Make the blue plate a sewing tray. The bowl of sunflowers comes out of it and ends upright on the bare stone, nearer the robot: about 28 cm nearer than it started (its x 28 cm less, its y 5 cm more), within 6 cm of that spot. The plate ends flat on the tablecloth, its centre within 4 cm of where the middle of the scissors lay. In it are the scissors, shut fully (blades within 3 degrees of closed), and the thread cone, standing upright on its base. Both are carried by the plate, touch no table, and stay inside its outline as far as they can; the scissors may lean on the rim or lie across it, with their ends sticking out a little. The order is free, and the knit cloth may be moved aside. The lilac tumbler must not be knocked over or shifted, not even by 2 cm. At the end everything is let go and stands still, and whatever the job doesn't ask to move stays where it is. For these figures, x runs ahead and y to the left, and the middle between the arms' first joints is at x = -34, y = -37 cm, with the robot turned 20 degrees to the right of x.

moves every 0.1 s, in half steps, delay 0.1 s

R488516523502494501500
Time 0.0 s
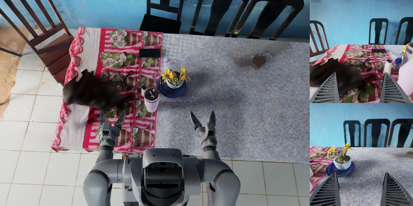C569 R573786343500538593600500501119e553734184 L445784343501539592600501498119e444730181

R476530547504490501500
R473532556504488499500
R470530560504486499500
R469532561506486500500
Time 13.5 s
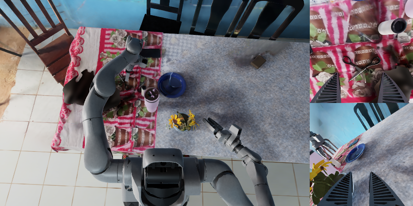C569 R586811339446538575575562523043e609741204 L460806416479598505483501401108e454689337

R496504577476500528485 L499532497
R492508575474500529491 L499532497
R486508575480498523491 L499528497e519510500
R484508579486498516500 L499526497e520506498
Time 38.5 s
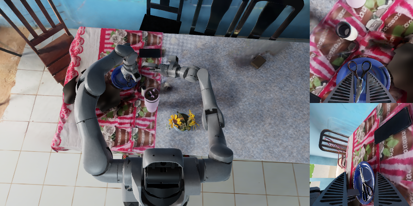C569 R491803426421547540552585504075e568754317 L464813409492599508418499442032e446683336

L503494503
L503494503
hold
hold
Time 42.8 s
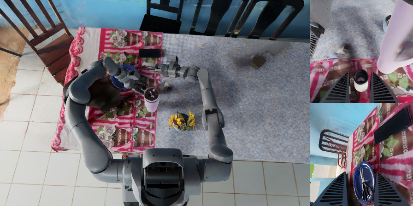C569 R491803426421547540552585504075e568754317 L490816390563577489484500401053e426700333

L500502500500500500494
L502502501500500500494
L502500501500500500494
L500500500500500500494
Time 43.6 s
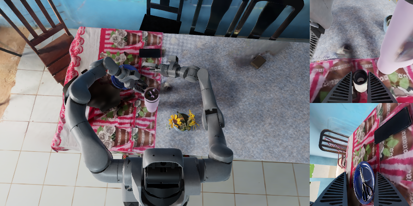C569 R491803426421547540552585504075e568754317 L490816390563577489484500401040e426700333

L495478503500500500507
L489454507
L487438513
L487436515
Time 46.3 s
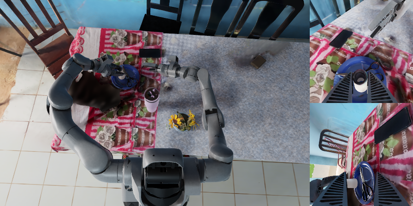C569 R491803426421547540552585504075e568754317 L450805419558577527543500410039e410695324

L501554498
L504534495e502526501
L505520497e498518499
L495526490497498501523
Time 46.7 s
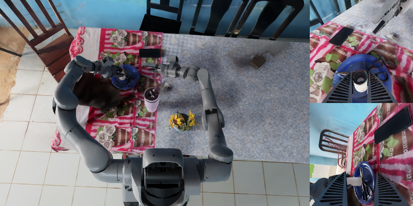C569 R491803426421547540552585504075e568754317 L450812420558576527543500410039e413701326

L496516492499500502523
L501506498500500500515
L498504499
L501504498
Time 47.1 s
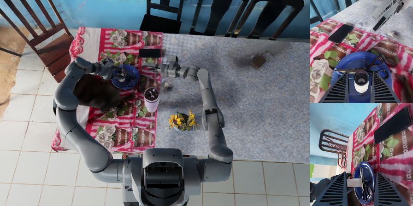C569 R491803426421547540552585504075e568754317 L449815420558577527544499410061e413702326

L503502497
hold
L484474492
L467448485
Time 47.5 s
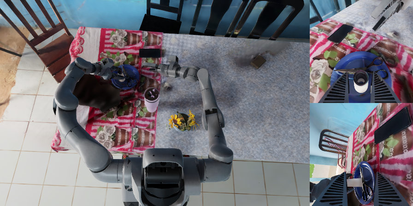C569 R491803426421547540552585504075e568754317 L449814419558577527543499410061e412701325

L456428486
L456426486
L456426486
L455426483
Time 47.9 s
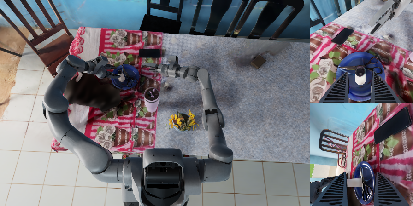C569 R491803426421547540552585504075e568754317 L442802415558577527543499410061e405694320

L472454491
L487480500
L496500499
L496502499
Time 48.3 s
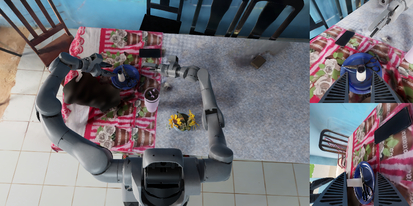C569 R491803426421547540552585504075e568754317 L438794414558576527543499410061e402689316

L496502499
L497502497
hold
hold
hold
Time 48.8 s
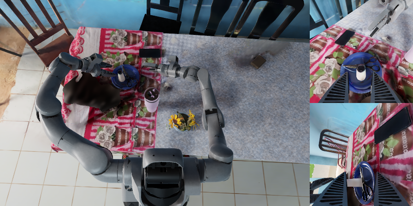C569 R491803426421547540552585504075e568754317 L438795414558577527543499410061e401689316

hold
hold
hold
hold
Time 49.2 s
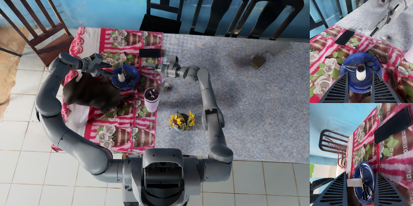C569 R491803426421547540552585504075e568754317 L438795414558577527543499410061e401689316

hold
hold
hold
hold
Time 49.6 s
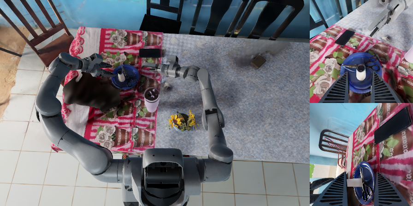C569 R491803426421547540552585504075e568754317 L438795414558577527543499410061e401689316

hold
hold
hold
hold
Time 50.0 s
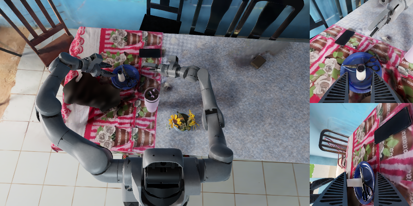C569 R491803426421547540552585504075e568754317 L438795414558577527543499410061e401689316

done
